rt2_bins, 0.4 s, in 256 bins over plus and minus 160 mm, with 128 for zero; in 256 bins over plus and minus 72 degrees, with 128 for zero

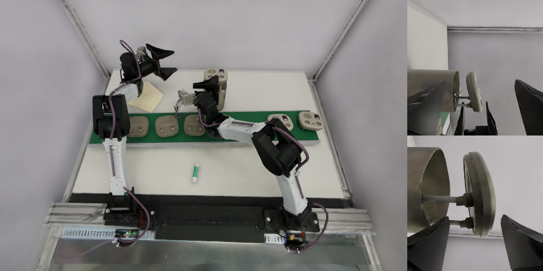R 494 3 202, 100 4 -7, 6 3 100, 63. L 616 197 211, 69 -73 -1, 3 0 100, 88. Camera -124 11 844, 50 3 -87, 5 -100 -1

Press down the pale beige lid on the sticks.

0 102 135 147 127 143 144 72 128 128 128 128 128 128 0
